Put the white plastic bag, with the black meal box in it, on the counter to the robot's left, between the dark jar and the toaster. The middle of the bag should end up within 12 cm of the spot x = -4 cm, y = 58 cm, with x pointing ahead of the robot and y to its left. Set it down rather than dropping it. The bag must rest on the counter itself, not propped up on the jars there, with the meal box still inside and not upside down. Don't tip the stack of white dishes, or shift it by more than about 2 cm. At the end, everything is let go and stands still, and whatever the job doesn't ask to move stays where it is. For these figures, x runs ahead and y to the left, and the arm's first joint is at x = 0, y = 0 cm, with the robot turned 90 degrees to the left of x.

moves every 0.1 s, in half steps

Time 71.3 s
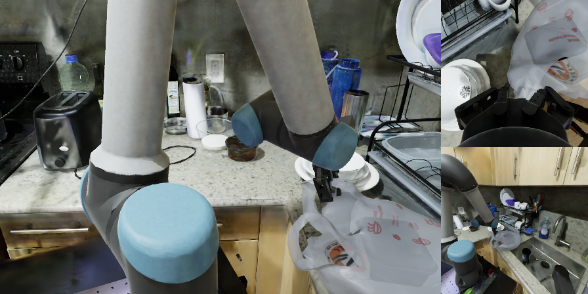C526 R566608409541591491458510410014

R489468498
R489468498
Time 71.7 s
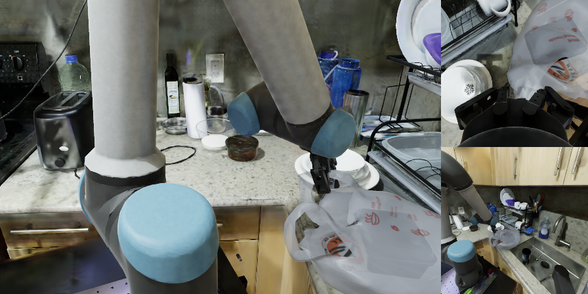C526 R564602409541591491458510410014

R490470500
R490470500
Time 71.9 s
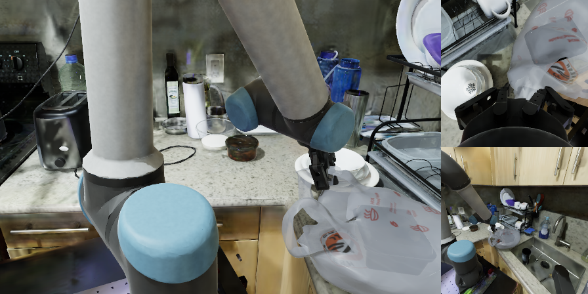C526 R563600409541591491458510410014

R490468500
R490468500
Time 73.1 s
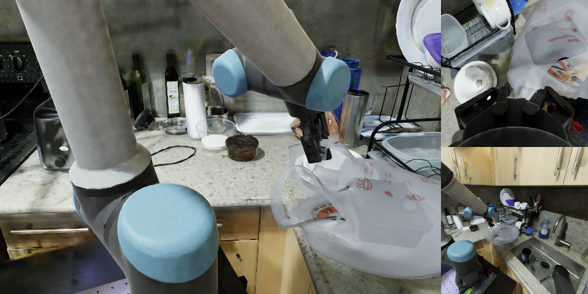C526 R557583408541591491458510410014

R490468500
R492470499
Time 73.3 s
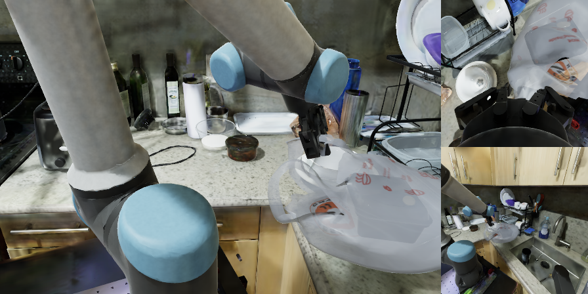C526 R556581408541591491458510410014

R496480501
R498490501
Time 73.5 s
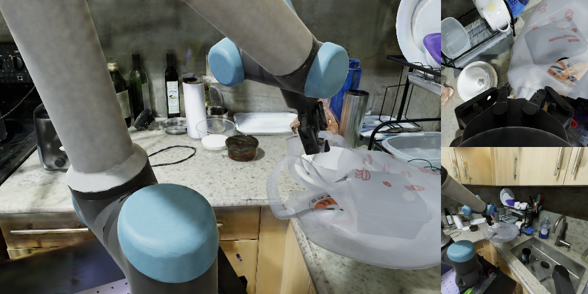C526 R555579408541591491458510410014

hold
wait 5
R496502508500498500490
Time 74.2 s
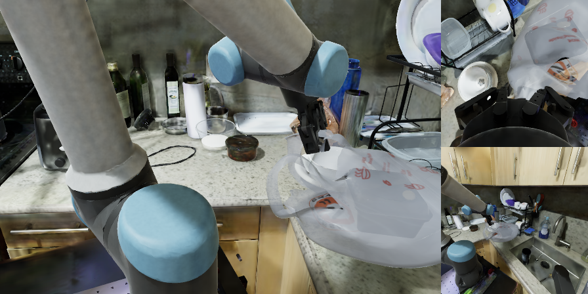C526 R555579408541591492458511410014

R481504531501486502490
R455510564501470502490
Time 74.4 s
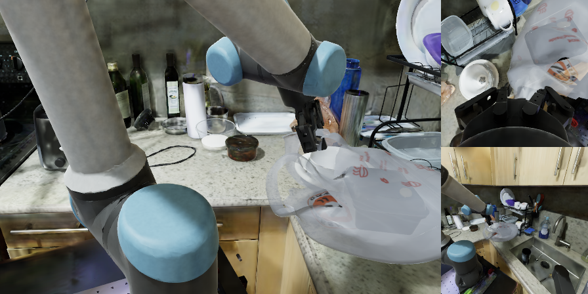C526 R553579412542591494463511408014

R422514598502454503490
R391520623502440503490
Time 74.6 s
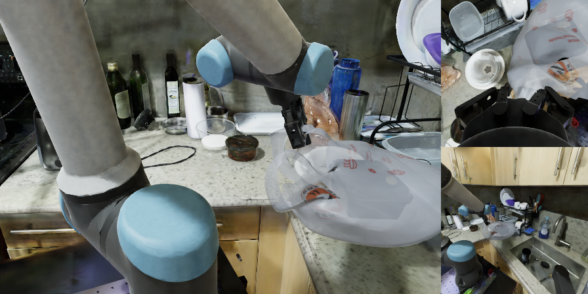C526 R546580421541591501477511403014

R359522636502428503490
R326526642504418502490
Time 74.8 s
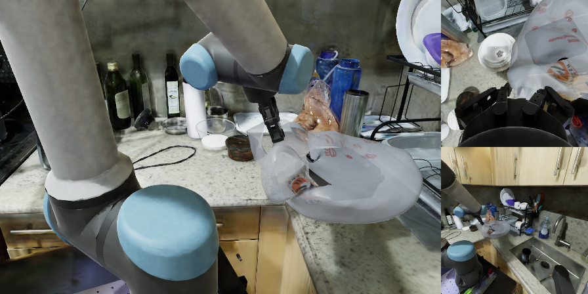C526 R532582434539591512501512401014

R294526635504412502490
R267528621504408502490
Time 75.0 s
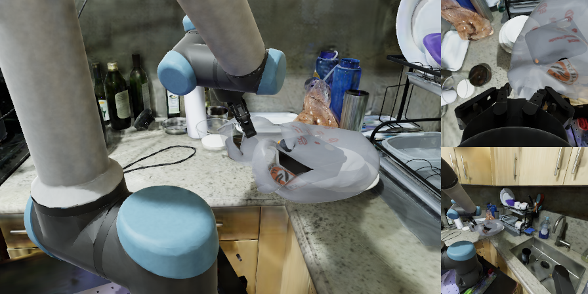C526 R513584446534591523528514405015

R245528597503406500490
R230530570503406500490
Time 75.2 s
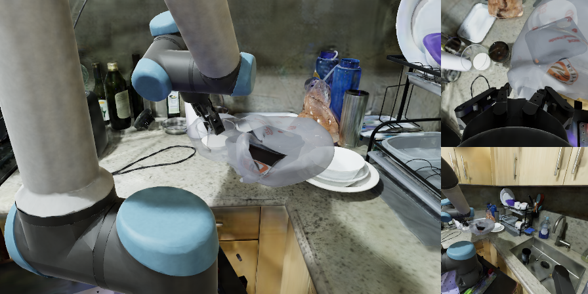C526 R489586455525591533555515418015

R227530541503408500490
R236528512504414499490
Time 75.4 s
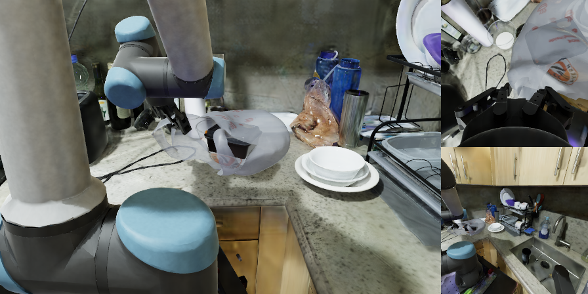C526 R464589458514590540577516438015

R254526490506420501490
R283522471506430501490
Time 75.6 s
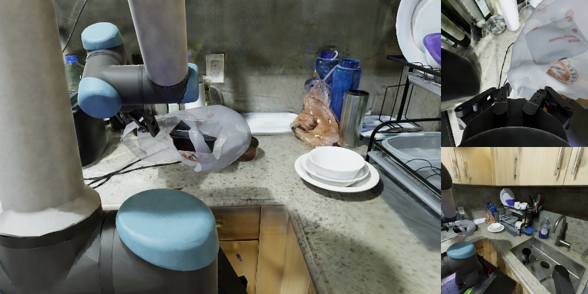C526 R442591457504589545589517459015

R321520463503442500490
R367516465503456500490
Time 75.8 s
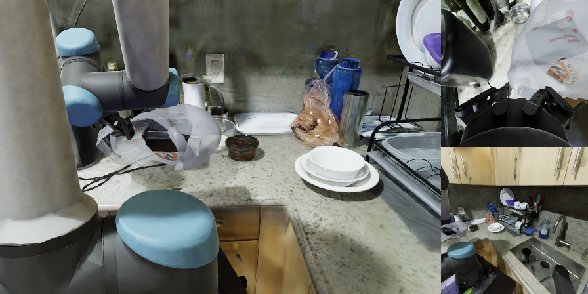C526 R426592453496589546595517475015

R419512477502474499490
R465506488500488500490
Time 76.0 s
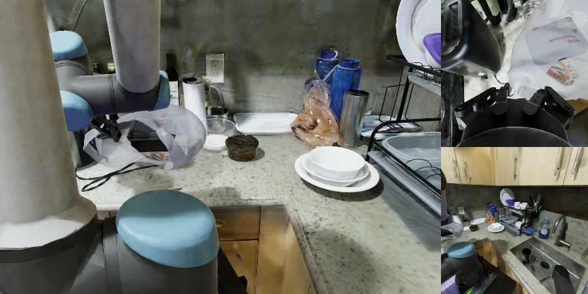C526 R419593451492589546597517483015

R492504496
R499504498
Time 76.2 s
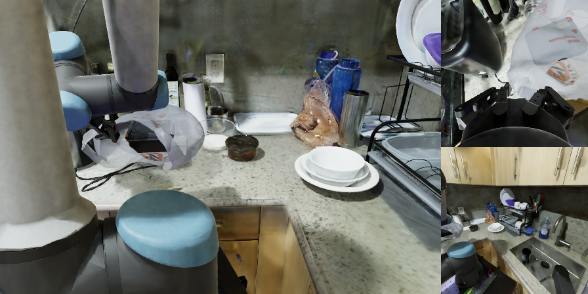C526 R419593451492589545597517483015

hold
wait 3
R502514499
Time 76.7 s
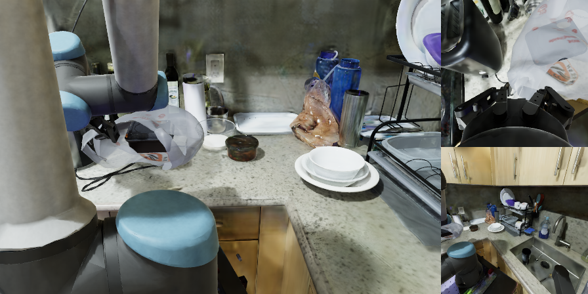C526 R418593451492589545597517483015

R502526499
R502534499
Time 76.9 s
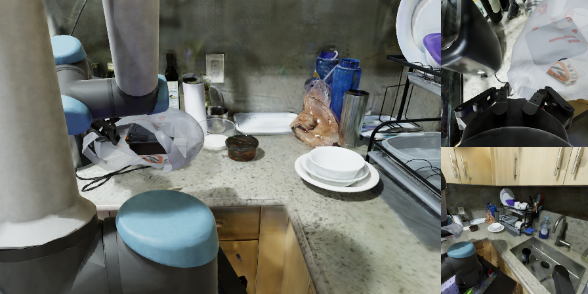C526 R418595451492589546597517484015

R502534499
R502532499
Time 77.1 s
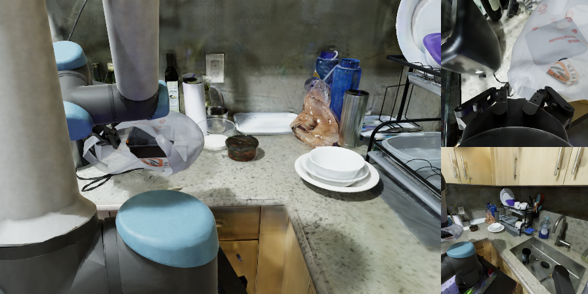C526 R418598451492589546597517484015

R500530497
R500526497
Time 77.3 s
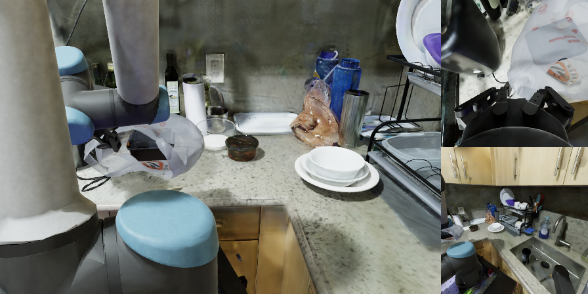C526 R418600451492589546597517484015

R502524496
R502522496
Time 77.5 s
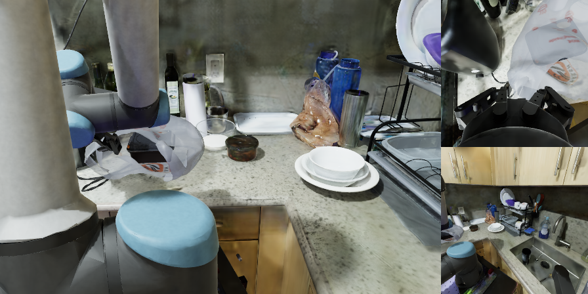C526 R418602451492589546597517484015

R502520496
R502520496
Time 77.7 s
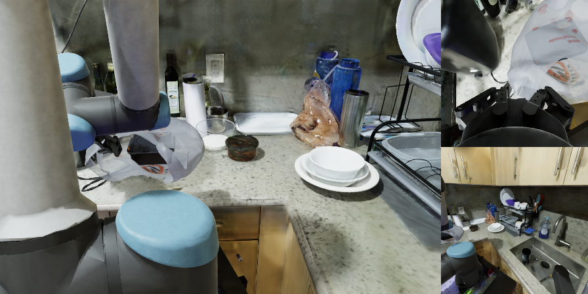C526 R418603452492589546597517484015

R501518494
R501518494
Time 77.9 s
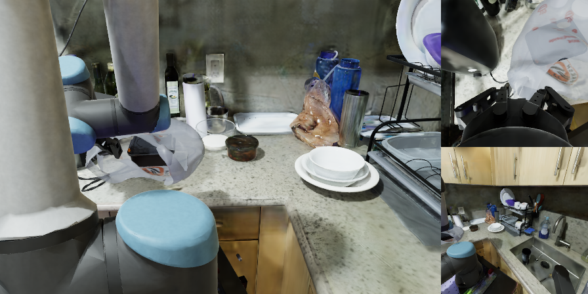C526 R418605451492589546597517484015

R502516496
R502514496
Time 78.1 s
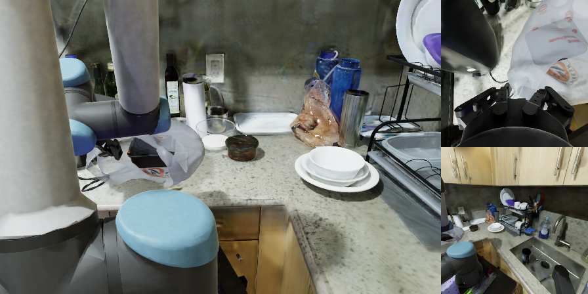C526 R419606451492589546597517484015

R500514497
R499512496
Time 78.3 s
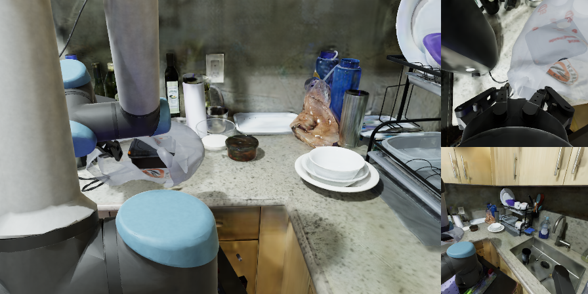C526 R419607451492589546597517484015

R501512494
R501510494
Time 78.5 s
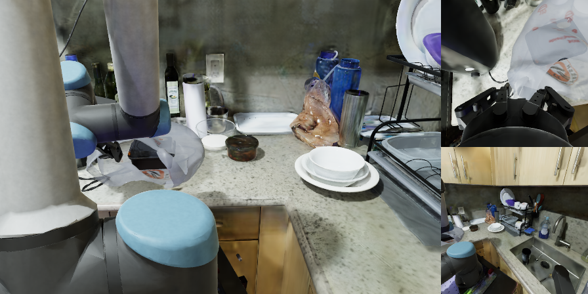C526 R418607451492589546597517484015

R502510496
R500510497
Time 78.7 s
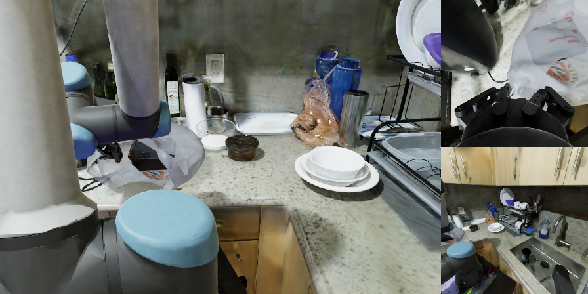C526 R419608451492589546597517484015

R500510497
R499510496
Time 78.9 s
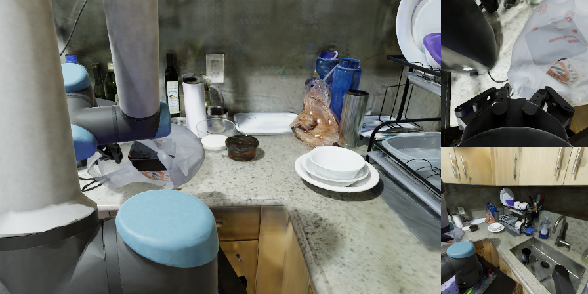C526 R418608451492589546597517484015

R500508497
R502508496
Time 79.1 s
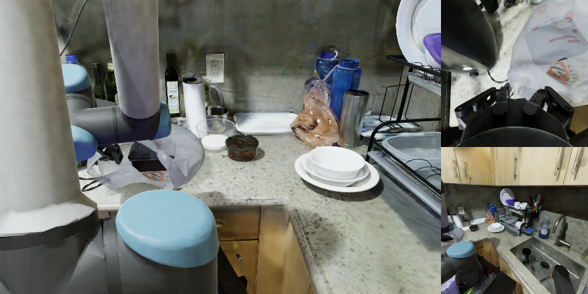C526 R418609451492589546597517484015

R502510496
R501510494
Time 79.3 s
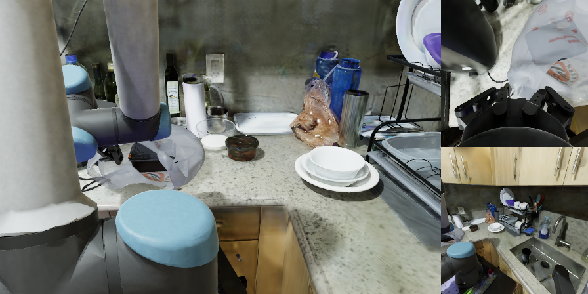C526 R419609451492589546597517484014

R499510496
R499508496
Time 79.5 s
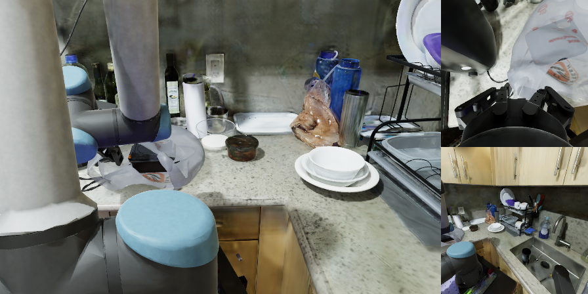C526 R418610451492589546597517484014

R500508497
R500504497
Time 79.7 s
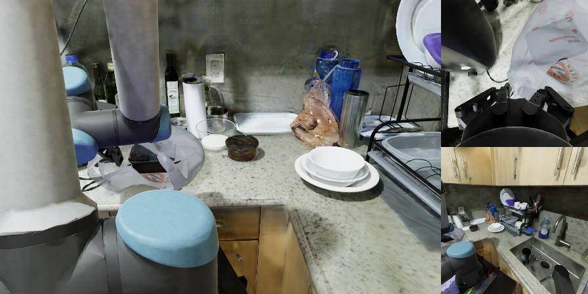C526 R418610451492589545597517484014

R500504497
R500502497
R500502497
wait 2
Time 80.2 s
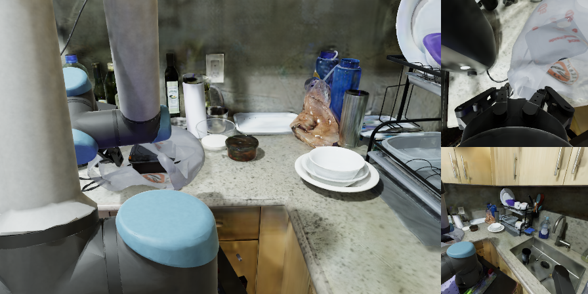C526 R419610451492589545597517484014

R500502497500500500540
R500502497500500500540
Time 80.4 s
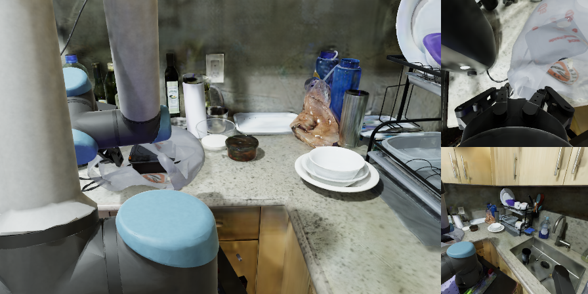C526 R419610451492589545597517484021

R502500499500500500540
R500500500500500500540
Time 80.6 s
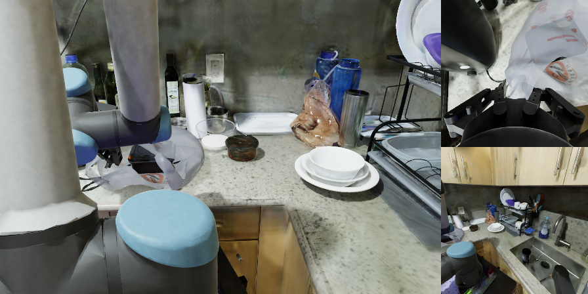C526 R419611451492589545597517484046

R500500500500500500540
R500500500500500500532
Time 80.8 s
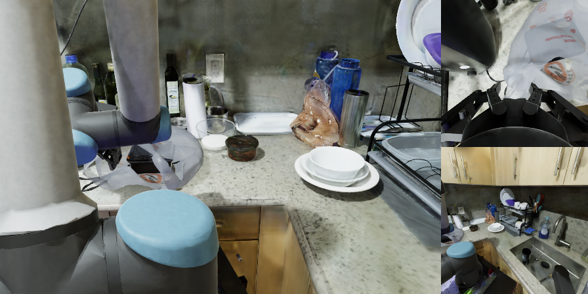C526 R419611451492589545597517484072

R500500500500500500519
R500500500500500500506
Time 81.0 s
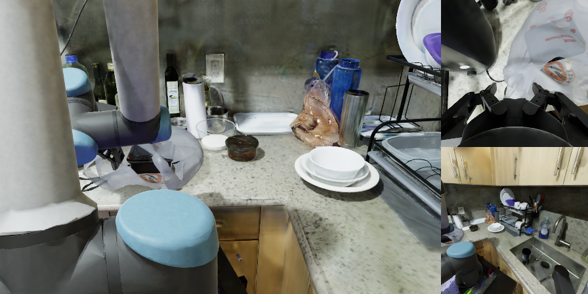C526 R419611451492589545597517484085

hold
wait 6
R501490494
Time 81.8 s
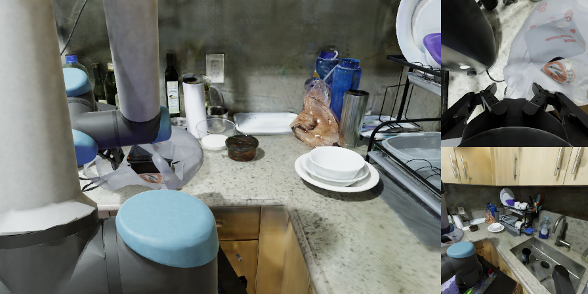C526 R419611451492589545597517484085

R502478489
R502470486
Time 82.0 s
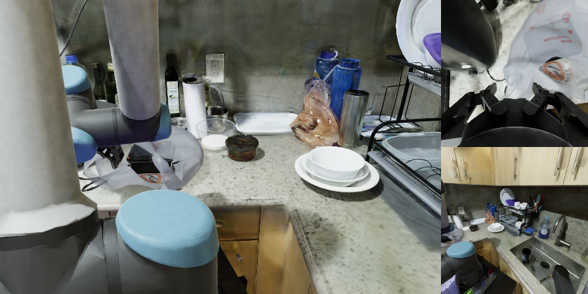C526 R419609450492589545597517483085

R502468486
R502468486
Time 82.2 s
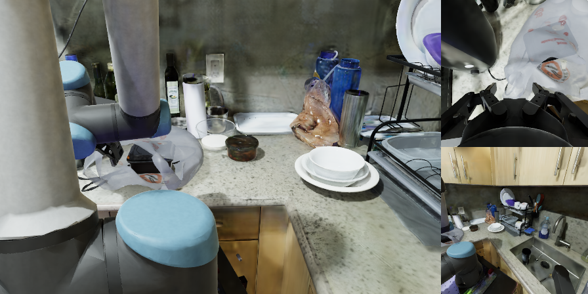C526 R419606448492589545597517483085

R503468483
R503468483
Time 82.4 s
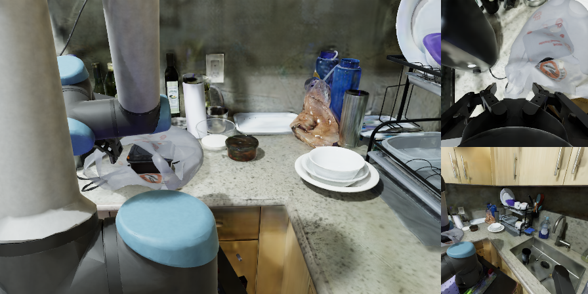C526 R419603447492589545597517483085

R501474487
R501472487
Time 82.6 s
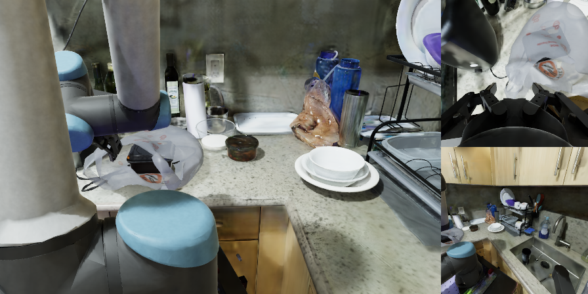C526 R420601446492589545597517483085

R502472486
R503468483
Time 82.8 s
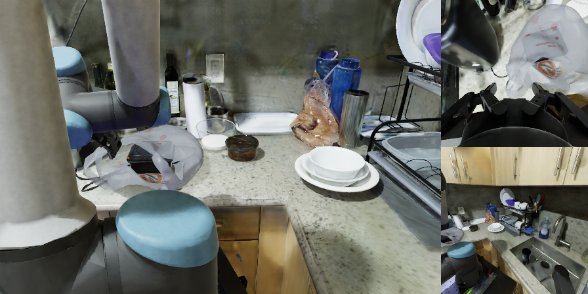C526 R420599445492589545597517483085

R501468484
R501468484
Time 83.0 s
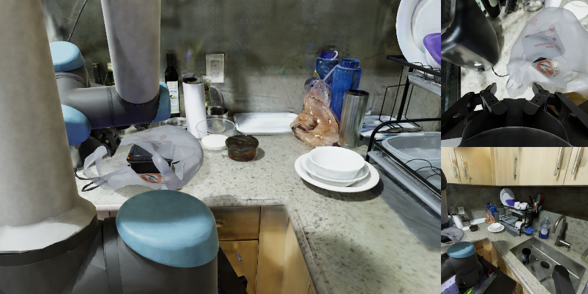C526 R420596443492589545597517483085

R502468486
R504468485
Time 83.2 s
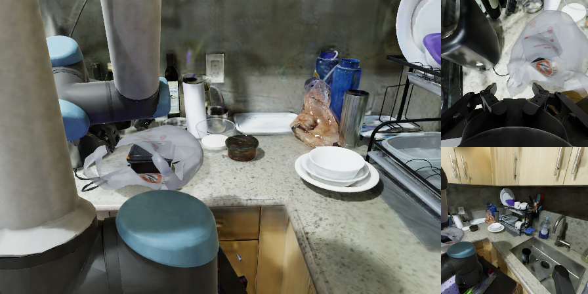C526 R420593442492589545597517483085

R502474486
R501484492
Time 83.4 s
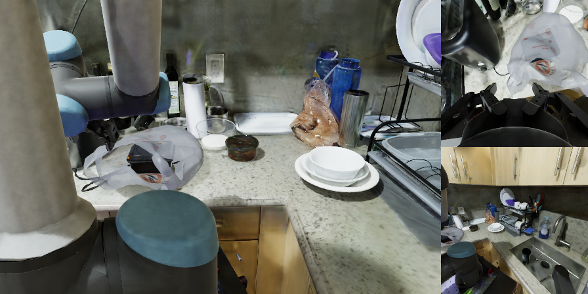C526 R421591441492589545597517483085

R499494496
hold
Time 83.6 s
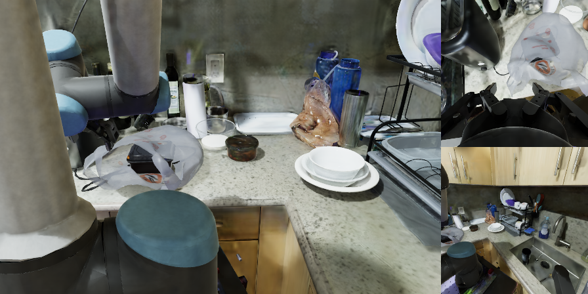C526 R421591441492589545597517483085

hold
hold
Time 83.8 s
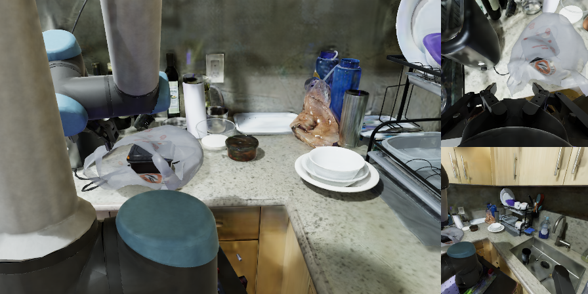C526 R420591441492589545597517483085

hold
hold
